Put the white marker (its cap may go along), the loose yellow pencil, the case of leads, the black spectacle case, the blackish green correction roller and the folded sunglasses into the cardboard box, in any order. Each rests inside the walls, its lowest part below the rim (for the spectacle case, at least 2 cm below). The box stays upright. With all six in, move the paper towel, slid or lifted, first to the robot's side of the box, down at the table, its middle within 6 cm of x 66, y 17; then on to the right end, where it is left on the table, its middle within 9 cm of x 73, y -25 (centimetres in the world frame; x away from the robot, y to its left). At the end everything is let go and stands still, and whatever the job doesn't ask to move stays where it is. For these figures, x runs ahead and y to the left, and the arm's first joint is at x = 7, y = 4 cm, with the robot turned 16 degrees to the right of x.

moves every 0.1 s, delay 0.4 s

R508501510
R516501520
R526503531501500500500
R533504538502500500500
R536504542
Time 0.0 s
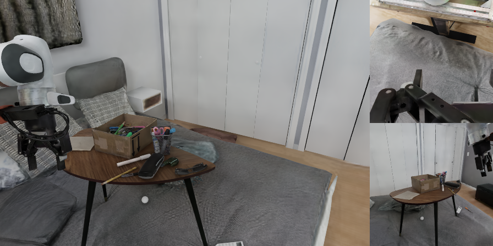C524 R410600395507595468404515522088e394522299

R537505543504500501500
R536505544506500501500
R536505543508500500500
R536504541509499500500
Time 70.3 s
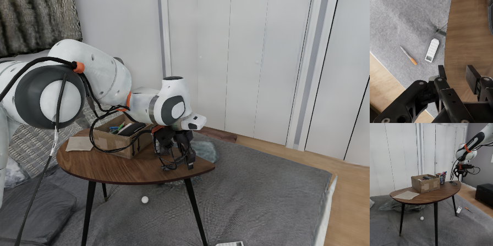C524 R506637459514599504464501593034e433534362

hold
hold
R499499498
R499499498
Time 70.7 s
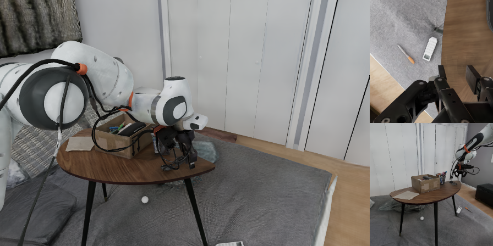C524 R508638460514599505463500593034e434535363

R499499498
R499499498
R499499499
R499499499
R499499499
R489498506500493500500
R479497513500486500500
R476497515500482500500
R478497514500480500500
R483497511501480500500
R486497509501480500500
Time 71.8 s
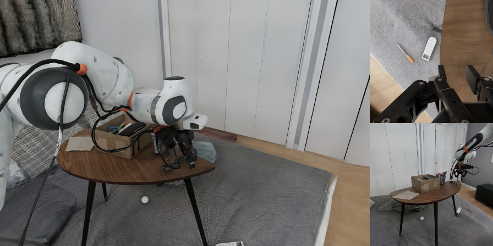C524 R507638461514599505460501592034e433535364

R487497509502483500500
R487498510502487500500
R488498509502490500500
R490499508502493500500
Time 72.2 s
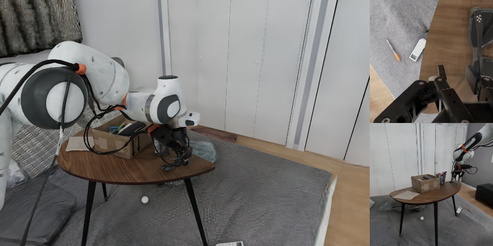C524 R500638466513599507443502582034e432535364

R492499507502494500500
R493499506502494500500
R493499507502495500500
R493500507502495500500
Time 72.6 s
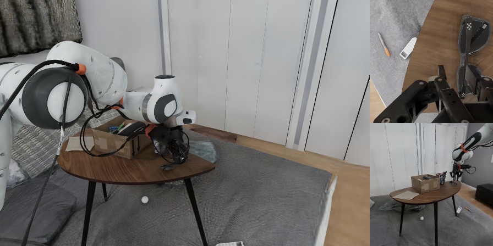C524 R496638469511599508432501574034e432535364

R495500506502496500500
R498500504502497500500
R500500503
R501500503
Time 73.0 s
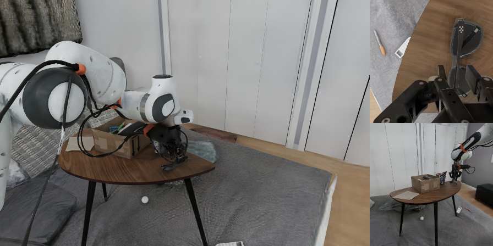C524 R494638470511599509429501570034e432535364

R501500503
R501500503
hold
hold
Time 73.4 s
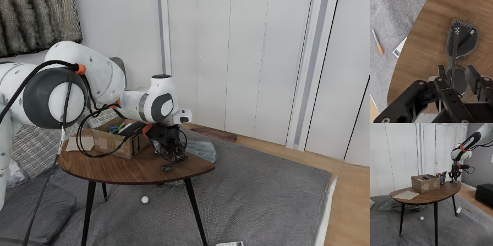C524 R492638471510599509427501568034e432535365

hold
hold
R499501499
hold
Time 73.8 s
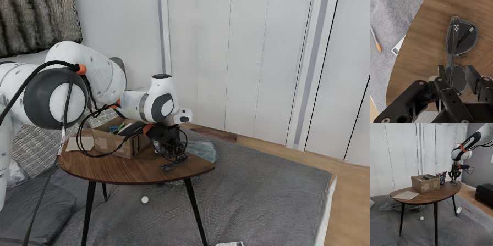C524 R493637472510599511427500568034e432535364

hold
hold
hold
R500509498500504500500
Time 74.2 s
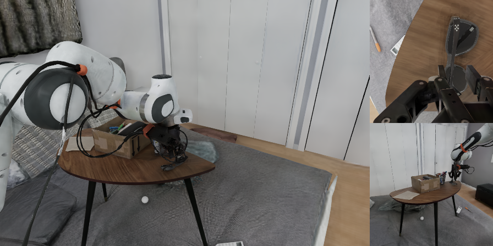C524 R493637472510599511426500568034e432535364

R500518496500508500500
R500519497500508500500
R501517498500506499500
R502510500500504499500
R502505500499503499500
R503501500499503499500
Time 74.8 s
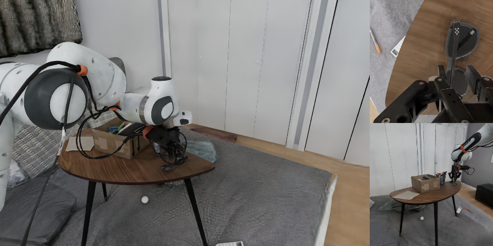C524 R492640471510599511428500569034e432535364

R503500501499503499500
R503500501499503499466
R502500501499503499466
R502500501499502499470
